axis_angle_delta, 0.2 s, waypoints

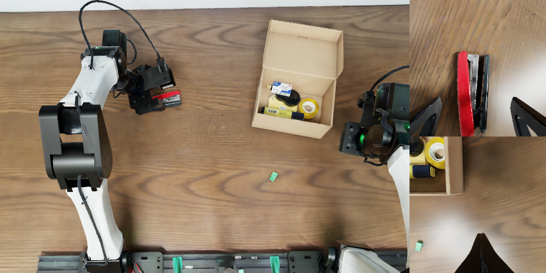R 272 -297 141, 29 -6 -95, -20 -98 -1, 0. L 437 173 48, 8 -49 -87, -97 -24 4, 70. Camera 28 37 895, 33 1 -95, -1 -100 -1

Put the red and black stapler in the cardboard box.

right position: 0.0 0.0 0.0; rotation: 0.72 0.16 0.68 0.1
left position: 0.8 -0.6 1.0; rotation: -0.63 -0.59 -0.50 4.5; gripper: 7.0
